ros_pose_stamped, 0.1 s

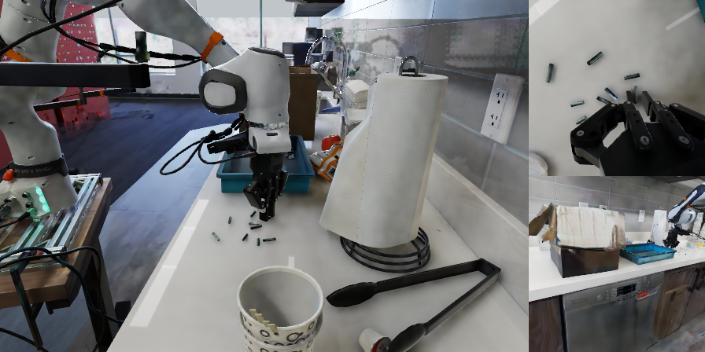R 550 -344 13, 0 0 -100, 78 63 0, 21. Camera 383 -968 380, 23 89 -39, 97 -25 0
pose: {position: {x: 0.5503, y: -0.3435, z: 0.0128}, orientation: {x: 0.432, y: 0.902, z: -0.001, w: 0.001}}
gripper: {position: 0.0210}

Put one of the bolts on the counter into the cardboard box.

pose: {position: {x: 0.5501, y: -0.3436, z: 0.0118}, orientation: {x: 0.431, y: 0.902, z: -0.001, w: 0.001}}
gripper: {position: 0.0002}
